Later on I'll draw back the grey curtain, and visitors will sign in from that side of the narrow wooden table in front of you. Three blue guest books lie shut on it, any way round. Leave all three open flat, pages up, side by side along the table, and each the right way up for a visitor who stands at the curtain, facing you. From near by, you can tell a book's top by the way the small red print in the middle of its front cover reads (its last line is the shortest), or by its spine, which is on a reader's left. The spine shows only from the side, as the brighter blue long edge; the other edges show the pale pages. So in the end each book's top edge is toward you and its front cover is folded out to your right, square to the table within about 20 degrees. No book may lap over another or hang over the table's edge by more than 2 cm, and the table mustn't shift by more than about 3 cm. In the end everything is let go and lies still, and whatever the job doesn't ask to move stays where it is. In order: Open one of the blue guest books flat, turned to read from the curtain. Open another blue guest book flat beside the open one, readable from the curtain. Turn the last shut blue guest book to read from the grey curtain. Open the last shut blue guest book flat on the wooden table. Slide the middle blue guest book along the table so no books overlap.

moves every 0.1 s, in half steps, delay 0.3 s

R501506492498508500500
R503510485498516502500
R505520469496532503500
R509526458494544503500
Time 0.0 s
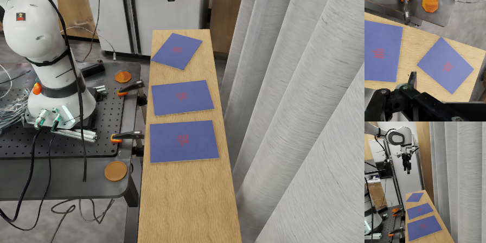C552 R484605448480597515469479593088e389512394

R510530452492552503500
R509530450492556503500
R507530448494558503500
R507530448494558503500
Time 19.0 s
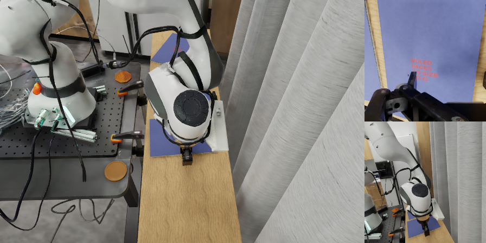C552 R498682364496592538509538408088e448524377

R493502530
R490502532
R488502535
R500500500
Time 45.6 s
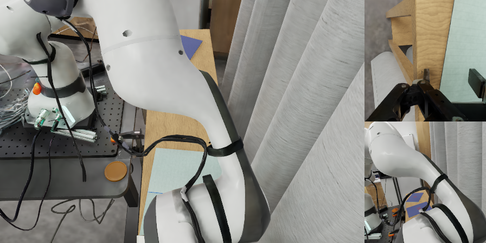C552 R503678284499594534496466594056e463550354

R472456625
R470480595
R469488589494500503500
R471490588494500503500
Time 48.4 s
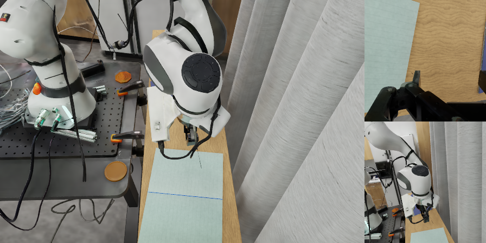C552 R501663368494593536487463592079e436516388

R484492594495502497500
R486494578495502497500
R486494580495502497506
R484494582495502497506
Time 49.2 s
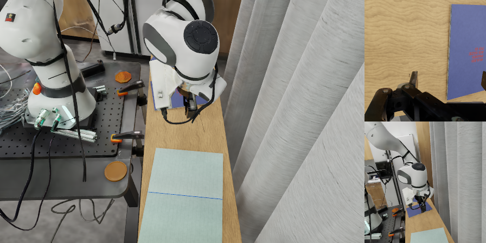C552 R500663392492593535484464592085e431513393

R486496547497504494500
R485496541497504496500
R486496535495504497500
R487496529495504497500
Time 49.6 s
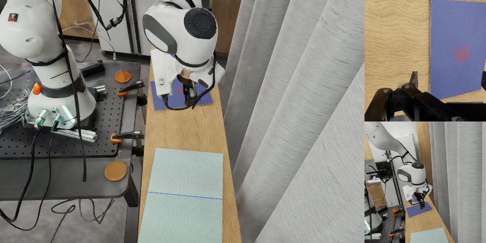C552 R499663402492593535483464592085e429513395

R488496524495504497500
R488496523495504497500
R487496521495504497500
R488496523495504497500
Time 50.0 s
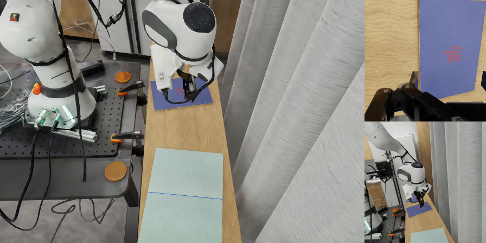C552 R499663408492593535482464592085e429513396

R487496517495504497500
R488496510497504496500
R487496506497504496500
R488496502497504496500
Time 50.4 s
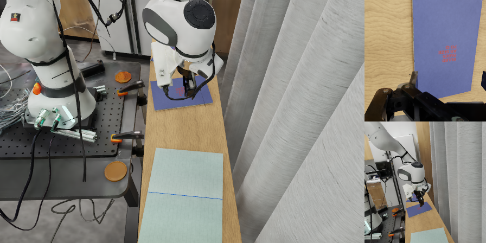C552 R499663410491593535482464592085e429513397

R488496502495504497500
R488496502495504497500
R488494502
R490494502
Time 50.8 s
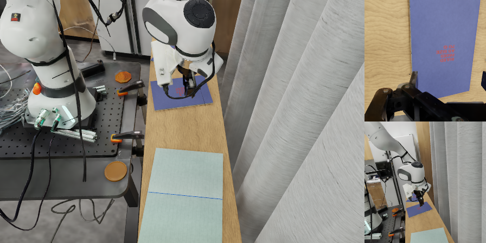C552 R499663411492593535483464592085e429513397

R494496501
hold
hold
R501502496
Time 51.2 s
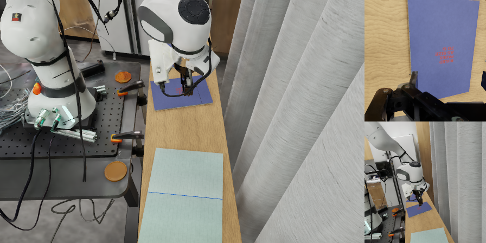C552 R497662412493594534484466592085e426512397

R501502496
R501502496
R501502496
R502502498
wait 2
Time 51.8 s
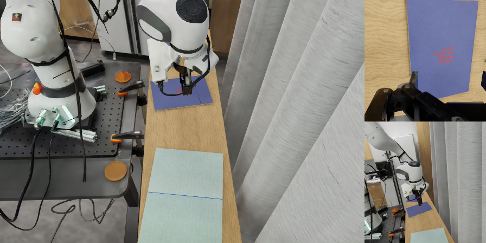C552 R497662412494594534484466593085e425512397

hold
hold
hold
hold
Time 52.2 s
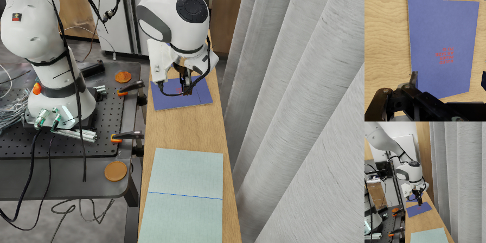C552 R497662412494594533484466593085e425512397

hold
hold
hold
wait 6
R503528506
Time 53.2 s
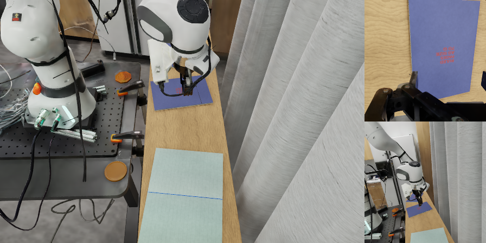C552 R497662411494594533484466593085e426512397

R508558509
R510556508
R513568506
R515568503
R517566505
R515552503499496494500
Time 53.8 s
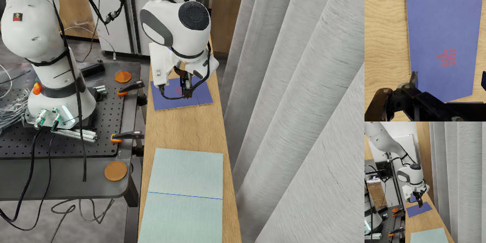C552 R497667413492594534485465593085e432514398

R513546502499496494500
R510538500
R508528499
R506524497
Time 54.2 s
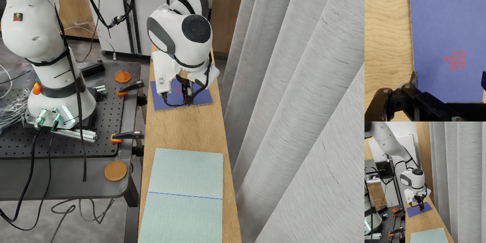C552 R498675414492594534485465593085e441517401

R506522497
R506520497
R506518497
R503516495
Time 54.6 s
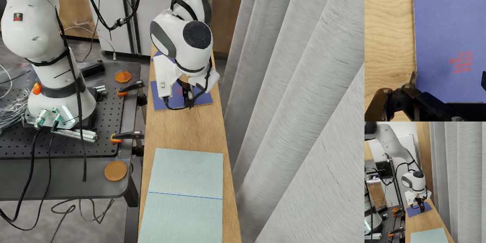C552 R499679414492594534484465592085e445520403

R503514495
R503512495
R505510495
R505510495
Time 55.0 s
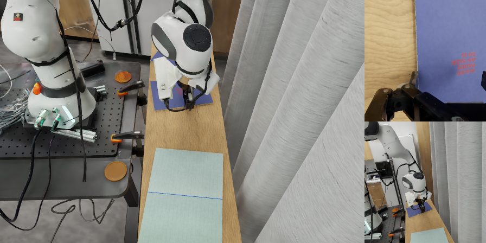C552 R499681414492594534484465592085e447521403

R503510495
R503510495
R503510493
R503508493
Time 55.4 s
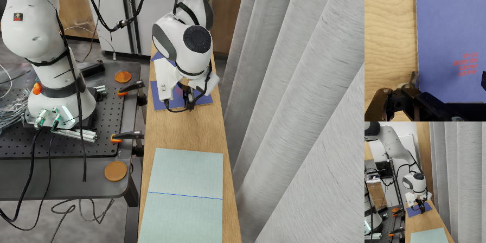C552 R499682414492594534484465592085e448521404

R503508493
R503508493
R503508493
R503508493
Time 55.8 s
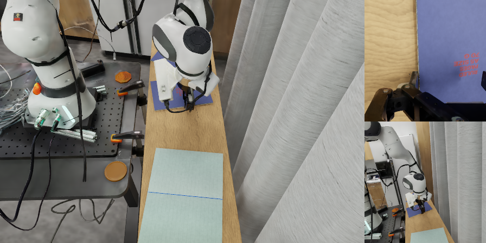C552 R499683414492594534484465592085e449522404

R503508493
R503508493
R503508493
R503502495
R502496498
R499496508
R497496519
R495496531
R495496538
R492496544
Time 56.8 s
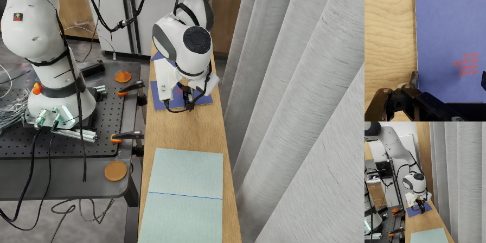C552 R499683415492594534484465592085e449522404

R489496543
R492496532
R490496526
R491496520
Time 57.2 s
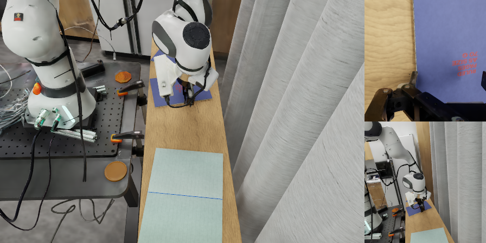C552 R499683421492594534482465592085e449522405

R490496514
R494496509
R494496503
R497498496
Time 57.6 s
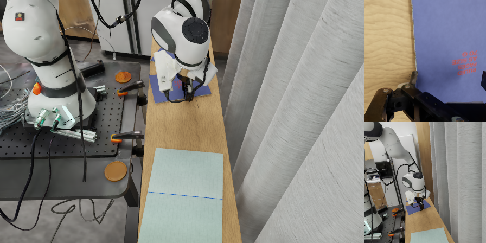C552 R498683425492594534482465592085e448522407

R501498492
R502500489
R504502489
R504504489
R504506489
R504506489
R504506489
R504506489
R504506489
R504506489
R504506489
R504506489
R504506489
R503502495
R502500502498500498500
R501500506
R499500508
R498496511
R496494513
